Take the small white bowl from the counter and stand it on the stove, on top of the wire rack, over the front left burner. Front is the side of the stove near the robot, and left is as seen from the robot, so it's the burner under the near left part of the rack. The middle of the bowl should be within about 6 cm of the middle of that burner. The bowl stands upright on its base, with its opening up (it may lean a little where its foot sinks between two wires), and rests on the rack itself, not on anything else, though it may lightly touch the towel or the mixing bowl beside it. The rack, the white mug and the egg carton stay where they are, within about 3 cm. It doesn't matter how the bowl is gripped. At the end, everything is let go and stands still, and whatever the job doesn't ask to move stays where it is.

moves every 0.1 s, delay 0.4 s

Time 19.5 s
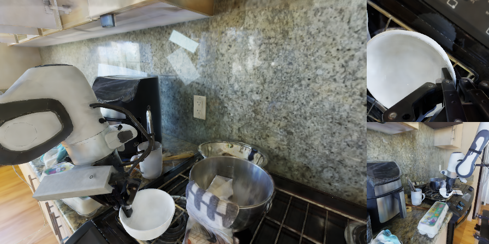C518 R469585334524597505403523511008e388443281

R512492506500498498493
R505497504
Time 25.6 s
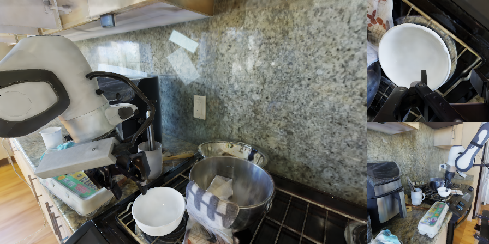C518 R471571336529595507405528509068e380440276

R493502499499498503500
R495502500499498503500
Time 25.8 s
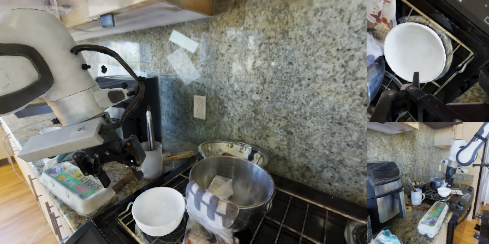C518 R469563335529595508405529509086e373439271

R496501500499498502500
R498500501
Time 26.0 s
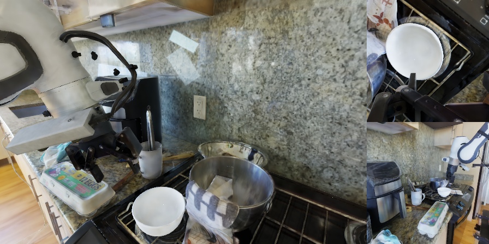C518 R467561334530595508405529509090e369438269

hold
hold
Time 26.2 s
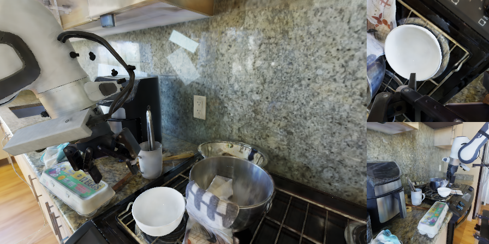C518 R466561334529595508405529509090e369438269

R503498498
R504498498
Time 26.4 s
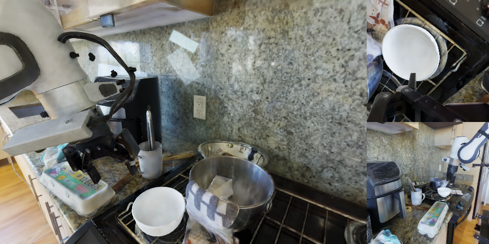C518 R465561334528596508404528508090e369438269

R503498498
R503498499
